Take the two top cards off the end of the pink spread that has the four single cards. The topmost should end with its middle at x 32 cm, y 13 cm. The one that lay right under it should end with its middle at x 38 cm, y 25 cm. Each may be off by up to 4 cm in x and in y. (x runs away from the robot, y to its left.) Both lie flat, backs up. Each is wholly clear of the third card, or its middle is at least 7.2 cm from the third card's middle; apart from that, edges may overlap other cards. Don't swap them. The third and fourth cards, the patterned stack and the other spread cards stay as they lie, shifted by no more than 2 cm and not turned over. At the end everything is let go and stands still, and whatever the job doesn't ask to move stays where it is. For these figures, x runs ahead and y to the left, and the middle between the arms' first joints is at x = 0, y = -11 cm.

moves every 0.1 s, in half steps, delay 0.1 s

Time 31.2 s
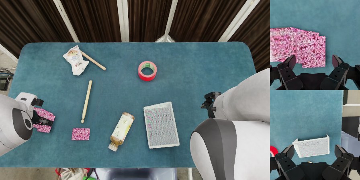C568 R559636278501600502497502400085e555553158 L390700286498600500598502480078e428550224

L500512500500498500486
L501522501500496500486
L503530503499498501490
L502524504
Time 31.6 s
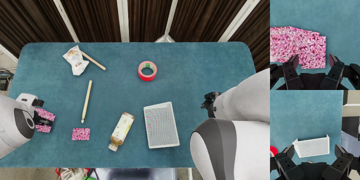C568 R559636278501600502497502400085e555553158 L390704285498600500598502481064e429551227

L500516506500498500500
L499514501
L499516501
L501514501
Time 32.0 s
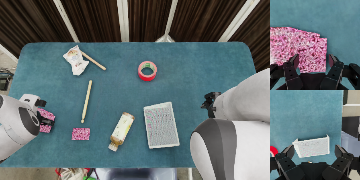C568 R559636278501600502497502400085e555553158 L390706286498600500598502482064e430553231

L499512501
L499510501
L499506501
hold
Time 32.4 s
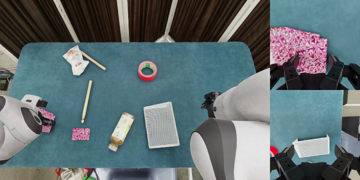C568 R559636278501600502497502400085e555553158 L390708286498600500598502482064e430554233

hold
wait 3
L500502500
hold
hold
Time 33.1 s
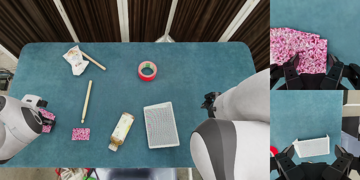C568 R559636278501600502497502400085e555553158 L390708286498600500598502482064e430554233

hold
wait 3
L500500500500500500460
L500500500500500500460
L500500500500500500460
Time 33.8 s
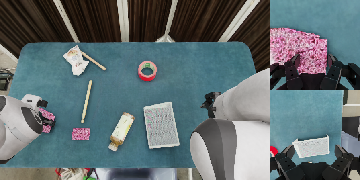C568 R559636278501600502497502400085e555553158 L390708286498600500598502482052e430554234

L501502499500500500460
L503502497500500500460
L503502497500500500460
hold
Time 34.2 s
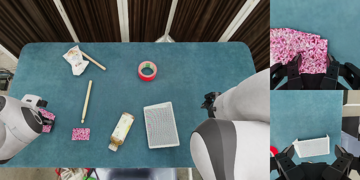C568 R559636278501600502497502400085e555553158 L390708286498600500598502482052e430554233

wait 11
L501498499
L501494499
L504486498
L506480500
L519480503
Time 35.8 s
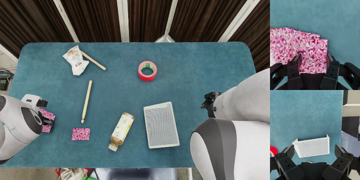C568 R559636278501600502497502400085e555553158 L391706286498600500598502482052e431553232

L529484504
L549490509
L554494511
L537498507
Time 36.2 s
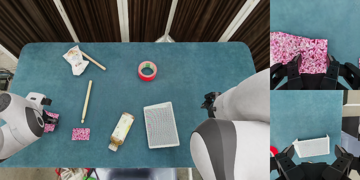C568 R559636278501600502497502400085e555553158 L400704288498600500598502482052e432551228

L526502504
L523502504
L533504508
L526502507
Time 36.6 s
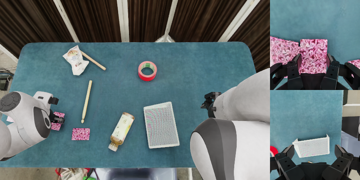C568 R559636278501600502497502400085e555553158 L404705289498600500598502482052e434551228

L513506504
L507508504
L510510504
L510510507
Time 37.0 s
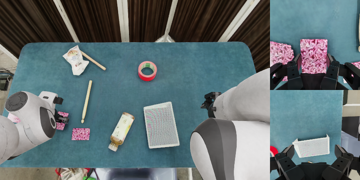C568 R559636278501600502497502400085e555553158 L408707289498600500598502482052e435552229

L504504504
L502506504
L500510503
L502508504
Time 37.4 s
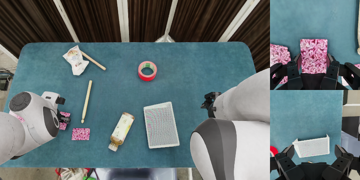C568 R559636278501600502497502400085e555553158 L409709289498600500598502482052e436553232

L500502503
L499498504
hold
hold
L500498503500500500516
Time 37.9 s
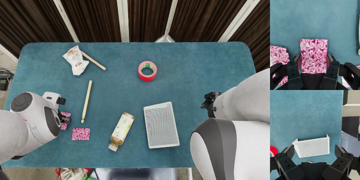C568 R559636278501600502497502400085e555553158 L409709290498600500598502482052e437554233

L499498501500500500516
L500494500500500500516
L500490500500500500510
L501466499
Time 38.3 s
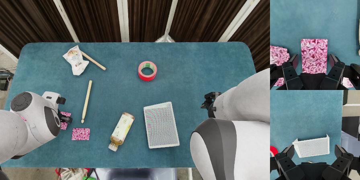C568 R559636278501600502497502400085e555553158 L409709290498600500598502482067e436553231

L503446497
L503412497499500499510
L500394494499500499510
L497382495500500500507e384480342
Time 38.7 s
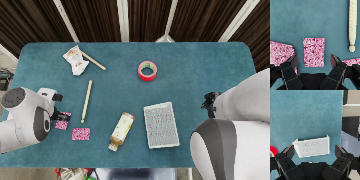C568 R559636278501600502497502400085e555553158 L410697291498600500598502482075e429548217

L497376495e403496345
L496426496
L503486497
L506518500
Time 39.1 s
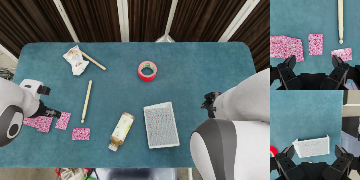C568 R559636278501600502497502400085e555553158 L409678290498600500598502482078e413547193

L506506503
L500494500
hold
hold
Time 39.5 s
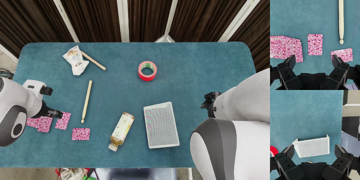C568 R559636278501600502497502400085e555553158 L409678290498600501598502482078e414547195

hold
hold
hold
hold
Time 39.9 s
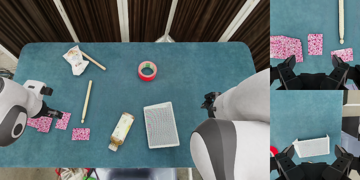C568 R559636278501600502497502400085e555553158 L409679290498600501598502482078e414547195

hold
hold
hold
hold
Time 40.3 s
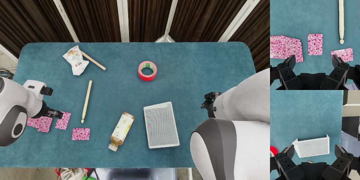C568 R559636278501600502497502400085e555553158 L409679290498600501598502482078e414547195

hold
hold
hold
hold
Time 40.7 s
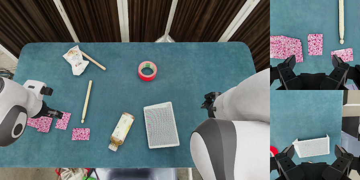C568 R559636278501600502497502400085e555553158 L409679290498600501598502482078e414547195

hold
hold
hold
hold
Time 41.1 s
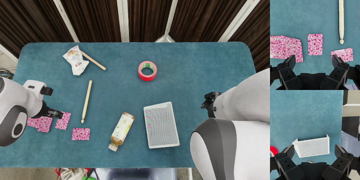C568 R559636278501600502497502400085e555553158 L409679290498600501598502482078e414547195

done
